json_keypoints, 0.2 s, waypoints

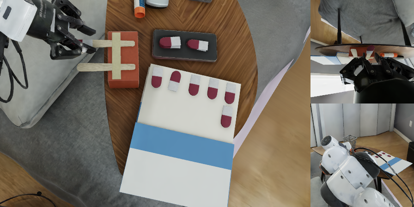R 589 -318 47, 11 -61 -78, 99 16 1, 41. Camera 299 -480 629, 27 0 -96, 10 -99 3
{"arm": {"points": [576.2, -244.1, 141.2, 559.3, -322.8, 47.2, 619.0, -312.9, 47.7]}}

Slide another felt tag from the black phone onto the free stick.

{"arm": {"points": [575.6, -242.9, 140.7, 559.2, -321.9, 47.0, 618.2, -312.1, 47.4]}}
